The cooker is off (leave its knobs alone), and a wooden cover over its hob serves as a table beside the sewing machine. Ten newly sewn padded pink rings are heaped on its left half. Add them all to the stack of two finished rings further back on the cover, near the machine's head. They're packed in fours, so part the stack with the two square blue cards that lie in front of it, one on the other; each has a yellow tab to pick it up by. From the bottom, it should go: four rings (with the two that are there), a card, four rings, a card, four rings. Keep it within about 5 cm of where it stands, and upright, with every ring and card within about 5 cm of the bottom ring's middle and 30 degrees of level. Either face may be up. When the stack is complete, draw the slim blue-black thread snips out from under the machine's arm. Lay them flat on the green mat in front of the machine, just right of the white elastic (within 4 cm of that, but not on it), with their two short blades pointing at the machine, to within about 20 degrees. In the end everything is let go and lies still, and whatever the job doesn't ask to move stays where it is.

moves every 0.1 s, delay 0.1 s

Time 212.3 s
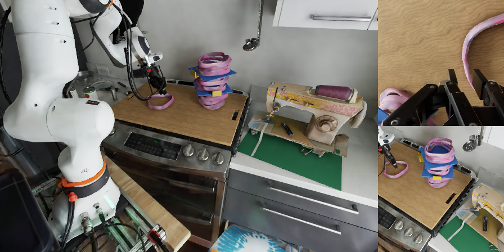C536 R460628499536593496431529567029e421505400

R494503498503499497500
R495502498503499497500
R496501498503499498500
R496501498503499498500
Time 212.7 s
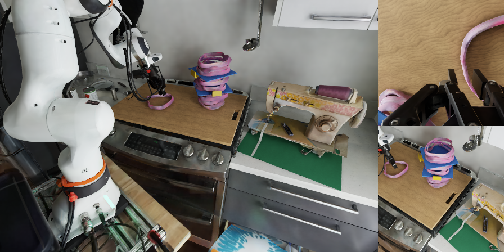C536 R460628499537593497432529567029e420505400

R496501497
R497500496
R499498496
R501495497
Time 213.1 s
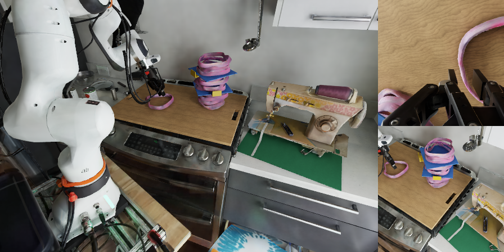C536 R458630499538592499432529567029e420505400

R502494497
R501494498
R500496498
R499499498
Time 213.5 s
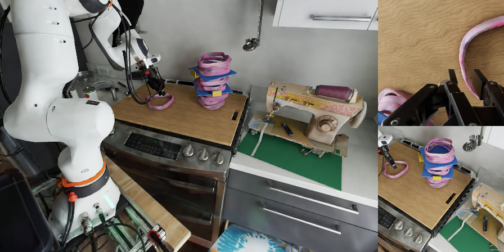C536 R459628499538592499432529567029e421504399

hold
hold
hold
hold
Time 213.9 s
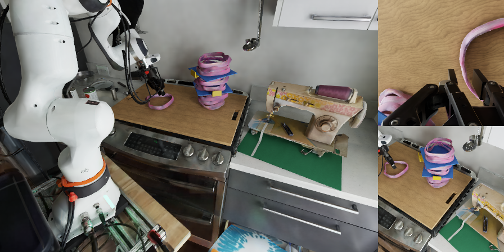C536 R459629498538593499432529567029e421505399

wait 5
R502515504
R504530506500499501500
R504533507
R508540506
R510542506
R511538506
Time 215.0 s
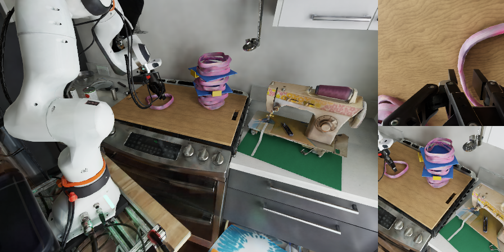C536 R460638498537593499430528566029e421507402

R512534507
R512527508
R511520509
R508513508
